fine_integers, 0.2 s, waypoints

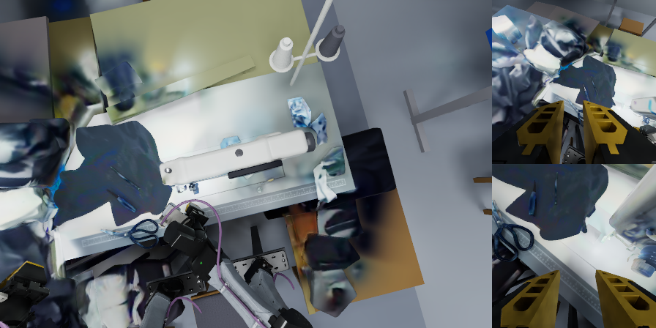R 260 44 111, 51 35 -79, 62 -78 6, 44. L 240 333 401, 64 30 -70, 43 -90 0, 22. Camera 309 -182 952, 8 -2 -100, -24 -97 0
26013,4393,11145,-26573,-9616,-9472,4358,24023,33296,40064,-26863,-6096,-11236,2153

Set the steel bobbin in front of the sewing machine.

23632,-70,9516,-27078,-9113,-8816,4424,24032,33284,40092,-26866,-6072,-11263,2186
